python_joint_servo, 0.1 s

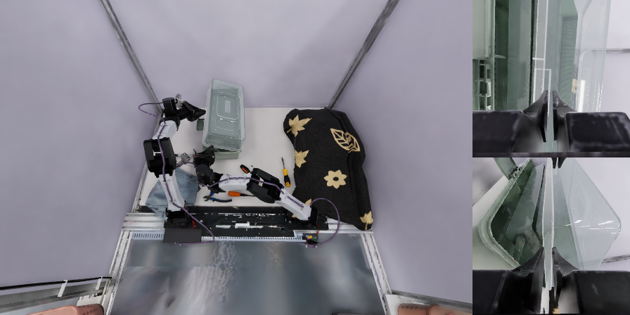R joints 71 143 102 45 65 -76, 339 181 170, 99 11 2, 1 -31 95, 12. L joints 8 121 94 -1 47 -57, 559 237 206, 71 -64 -31, 8 -36 93, 5. Camera -177 29 982, 49 2 -87, 1 -100 -2
right.servo_j([1.246, 2.494, 1.780, 0.785, 1.142, -1.327])
right.gripper.move(0.012)
left.servo_j([0.142, 2.104, 1.648, -0.010, 0.814, -0.994])
left.gripper.move(0.005)

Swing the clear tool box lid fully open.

right.servo_j([1.240, 2.500, 1.791, 0.787, 1.136, -1.343])
right.gripper.move(0.000)
left.servo_j([0.141, 2.103, 1.642, -0.007, 0.817, -1.007])
left.gripper.move(0.020)
